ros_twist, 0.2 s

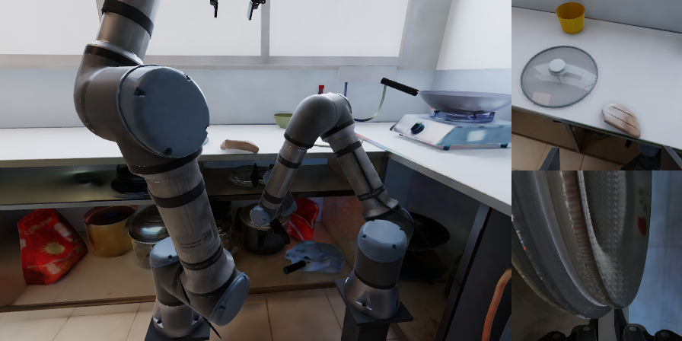R 653 -79 441, 92 -15 -37, 36 -5 93, 17. L 208 110 1073, 62 17 -77, 26 -97 0, 88. Camera -554 122 935, 93 -9 -35, -10 -100 0

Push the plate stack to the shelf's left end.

right_twist: {linear: {x: 0.007, y: 0.018, z: 0.001}, angular: {x: 0.00, y: 0.00, z: 0.00}}
right_gripper: {position: 0.018}
left_twist: {linear: {x: 0.000, y: 0.000, z: 0.000}, angular: {x: 0.00, y: 0.00, z: 0.00}}
left_gripper: {position: 0.088}
